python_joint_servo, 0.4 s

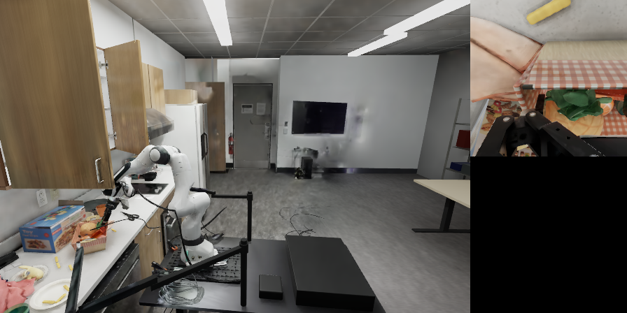R joints -42 20 30 -125 33 160 -76, 632 -107 97, 42 27 -87, -53 85 1, 81. Camera -377 1211 887, 9 -97 -23, -100 -10 0
arm.servo_j([-0.737, 0.355, 0.530, -2.175, 0.578, 2.796, -1.332])
arm.gripper.move(0.081)

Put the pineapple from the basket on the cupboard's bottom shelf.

arm.servo_j([-0.736, 0.356, 0.530, -2.172, 0.578, 2.796, -1.332])
